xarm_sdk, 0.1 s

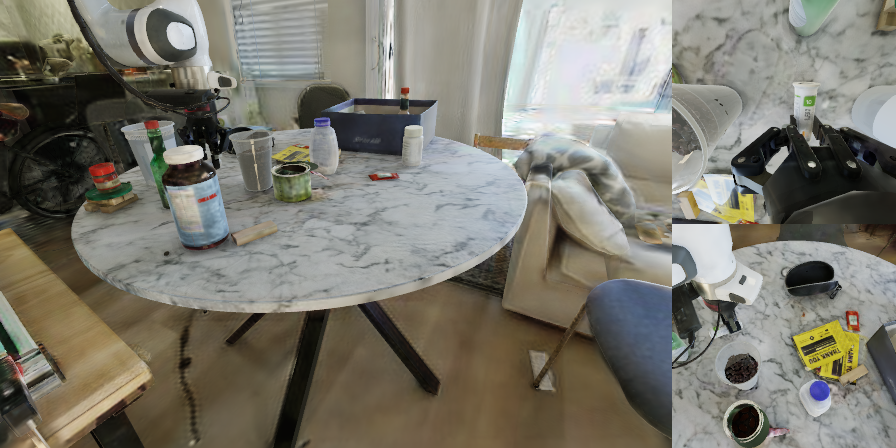R 518 89 45, -4 -1 -100, -39 92 1, 29. Camera 82 -643 284, 69 55 -47, 60 -80 -4
arm.set_servo_cartesian([518.4, 88.6, 45.2, 179.6, -2.6, -157.3])
arm.set_gripper_position(278)

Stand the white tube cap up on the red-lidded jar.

arm.set_servo_cartesian([514.5, 96.8, 114.9, 179.1, -13.1, -147.9])
arm.set_gripper_position(125)
